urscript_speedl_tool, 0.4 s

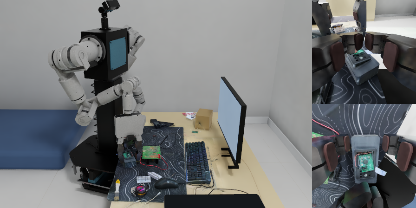R -153 911 1548, 0 100 -1, -95 -1 -30, 85. L -198 862 1632, -19 27 -94, -98 4 21, 20. Camera 962, 0 34 94, 100 0 0

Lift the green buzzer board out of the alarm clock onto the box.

speedl(in_tool([0.000, -0.005, -0.019, 0.00, 0.00, -0.01]), a=5) # right
rq_move(41) # right
speedl(in_tool([0.004, -0.003, 0.000, -0.01, 0.00, 0.00]), a=5) # left
rq_move(204) # left
